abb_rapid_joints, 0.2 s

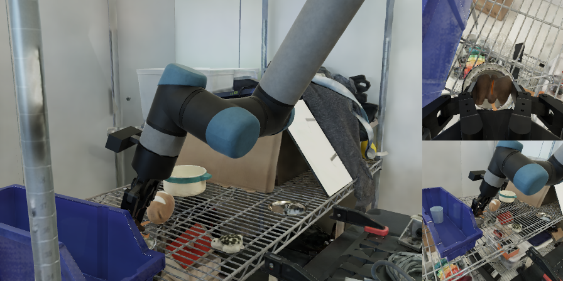R joints -179 -55 112 -166 -80 -26, 626 192 72, 32 18 -93, 49 -87 -1, 47. Camera 61 604 368, 65 -73 -20, -75 -67 0
MoveAbsJ [-178.7,-55.2,112.1,-166.0,-79.9,-26.2], vmax, fine, tool0;
g_MoveTo 47.0;

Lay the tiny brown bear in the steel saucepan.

MoveAbsJ [-177.9,-54.3,111.8,-166.8,-79.1,-28.1], vmax, fine, tool0;
g_MoveTo 7.2;
